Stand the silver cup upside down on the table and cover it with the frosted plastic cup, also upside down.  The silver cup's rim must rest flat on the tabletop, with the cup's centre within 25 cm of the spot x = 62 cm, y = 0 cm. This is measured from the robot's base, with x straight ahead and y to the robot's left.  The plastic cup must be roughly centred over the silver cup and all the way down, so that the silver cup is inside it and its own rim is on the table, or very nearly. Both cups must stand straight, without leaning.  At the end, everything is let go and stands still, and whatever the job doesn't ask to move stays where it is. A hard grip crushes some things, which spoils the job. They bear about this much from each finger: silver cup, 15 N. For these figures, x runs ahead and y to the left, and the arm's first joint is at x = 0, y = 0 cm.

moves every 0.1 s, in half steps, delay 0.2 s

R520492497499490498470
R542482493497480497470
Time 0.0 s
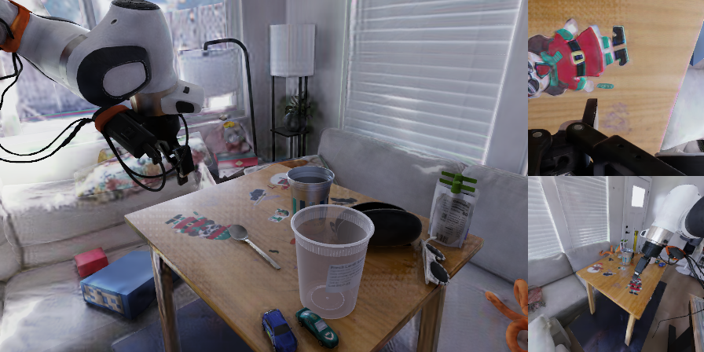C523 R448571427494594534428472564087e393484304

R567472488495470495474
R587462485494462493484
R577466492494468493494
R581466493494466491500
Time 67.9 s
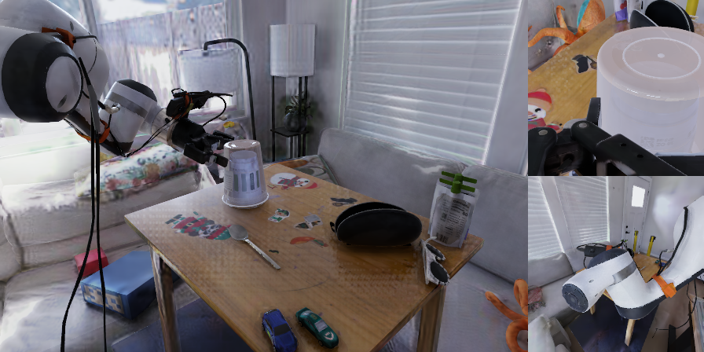C523 R485570448587531462460500408085e415508363

R501520502509500502490
R500520500509502502490
R500520500509502502490
R500518500507502502490
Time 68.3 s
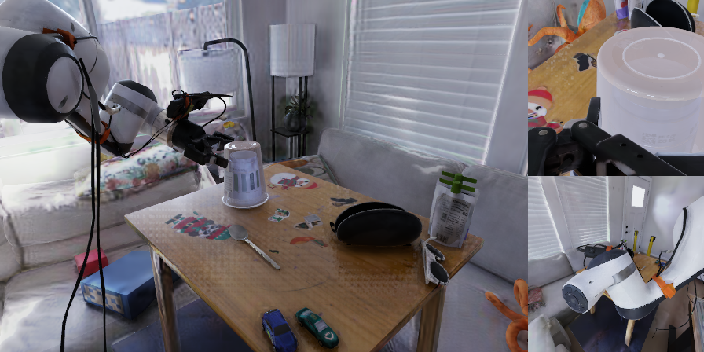C523 R485571449587531462460502408085e415508363

R502514499
R502508499
R502504499
R500504500
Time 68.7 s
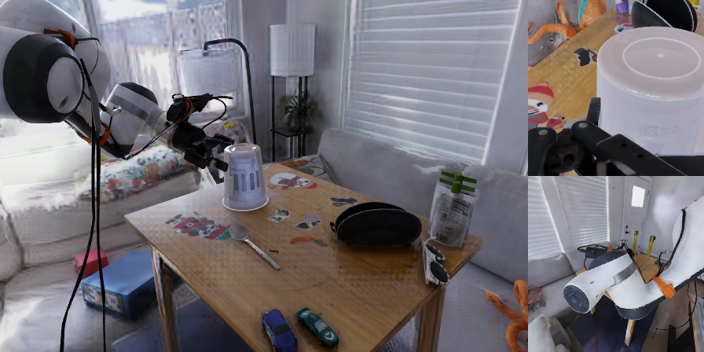C523 R485572449587532463459503409085e415508363

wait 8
R498504501501498502514
hold
hold
hold
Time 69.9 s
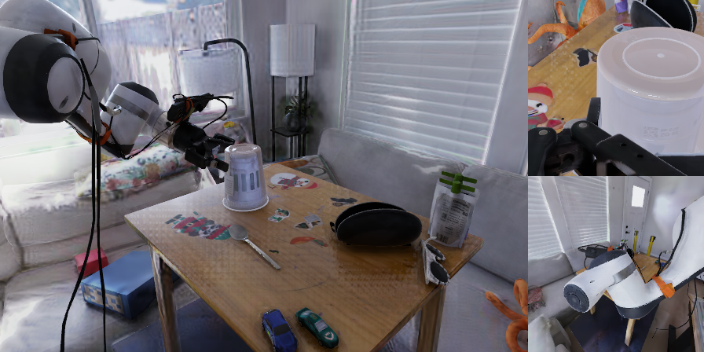C523 R485573449586534463459504409089e415508363

R485484504
R470476512
R453462519
R440448522
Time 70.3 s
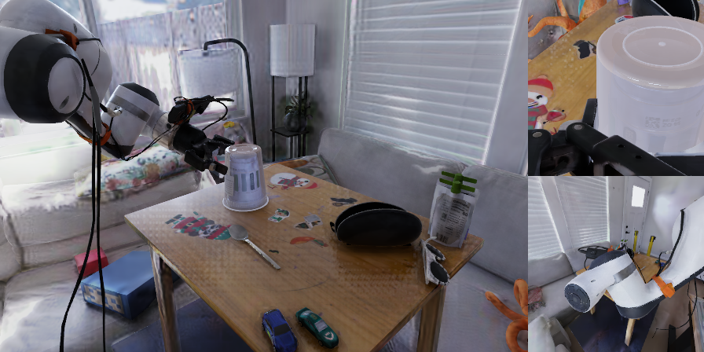C523 R484574450586535464460504408089e415508363

R432432524497504495500
R428424525495504497500
R438428523495504497500
R449436520494504500500
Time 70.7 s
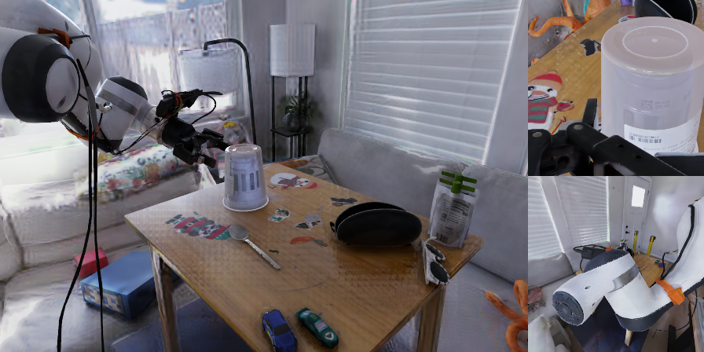C523 R475568453587535465461506408089e412508364

R470454512492504500500
R485470506492504500500
R494482502492504500500
R498488499491504498500
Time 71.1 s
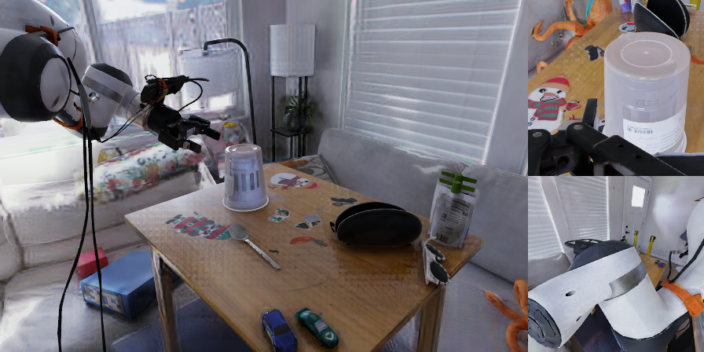C523 R469562456587535465461507408089e410508365

R496488499491504498500
R496486499491504498500
R496486501494502500500
R497488503
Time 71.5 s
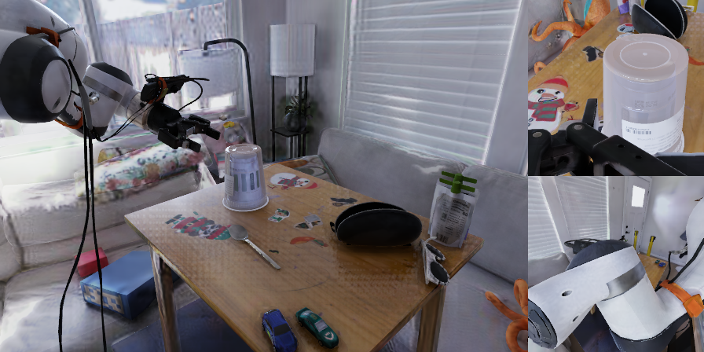C523 R469562455587534464460505409089e409509365

R501492502
R502496501
hold
hold
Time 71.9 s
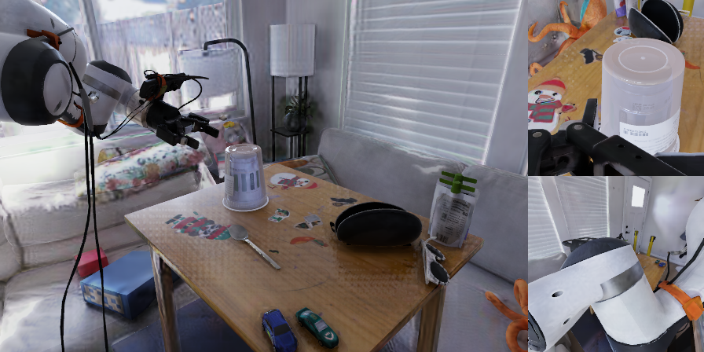C523 R469560456586534463459503409089e409510366

hold
hold
hold
hold
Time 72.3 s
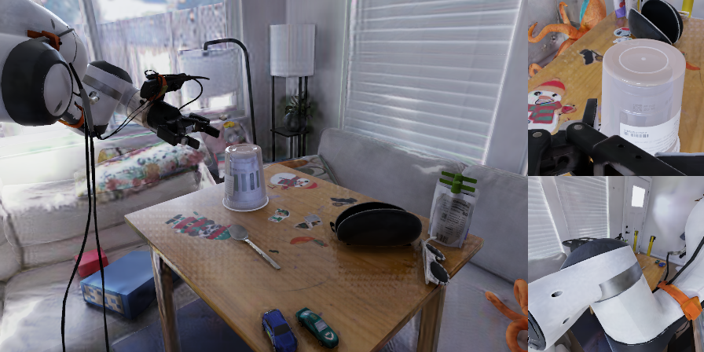C523 R469560456586534462459503409089e409510366

hold
hold
hold
hold
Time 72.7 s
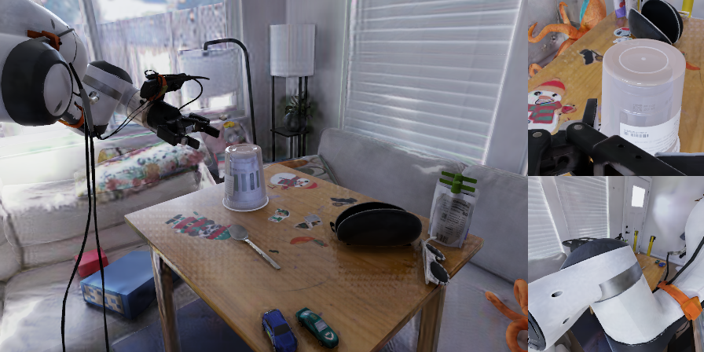C523 R469560456586534462459503409089e409510366

hold
hold
hold
hold
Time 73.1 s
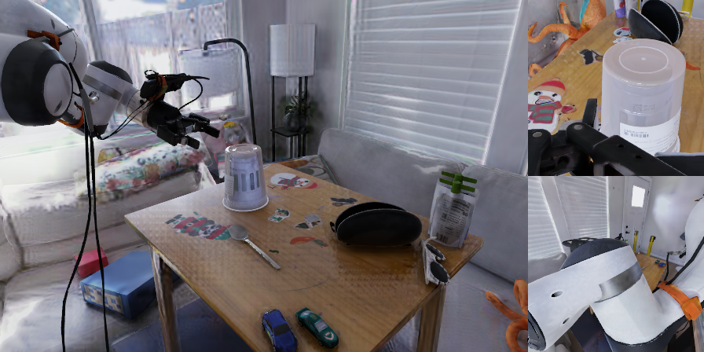C523 R469560456586534462459503409089e409510366

hold
hold
hold
hold
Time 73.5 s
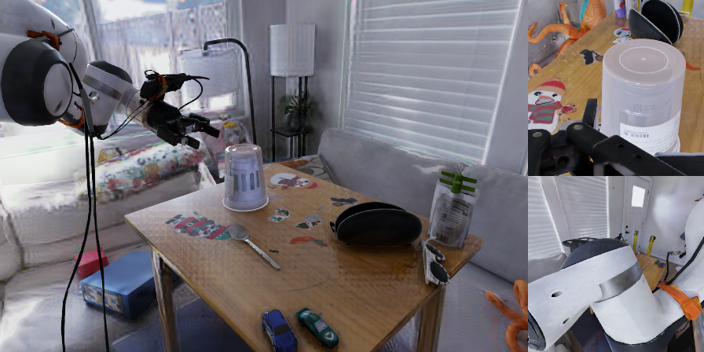C523 R469560456586534462459503409089e409510366

done
